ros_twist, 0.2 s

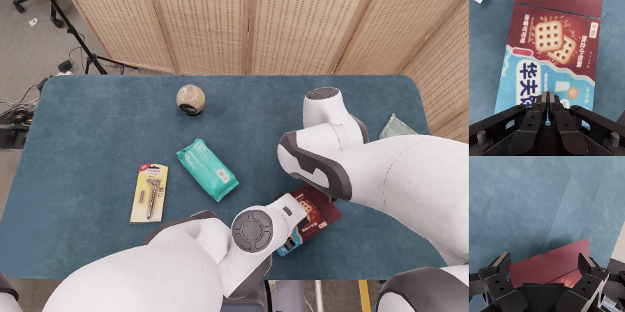R 465 -245 60, -41 -27 -87, -76 -43 49, 85. L 337 -117 70, 14 -28 -95, -72 -69 10, 1. Camera 247 2 837, 36 3 -93, 10 -99 0

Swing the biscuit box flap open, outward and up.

right_twist: {linear: {x: -0.027, y: 0.026, z: 0.039}, angular: {x: -0.01, y: -0.01, z: 0.00}}
right_gripper: {position: 0.085}
left_twist: {linear: {x: 0.000, y: 0.000, z: 0.000}, angular: {x: 0.00, y: 0.00, z: 0.00}}
left_gripper: {position: 0.000}
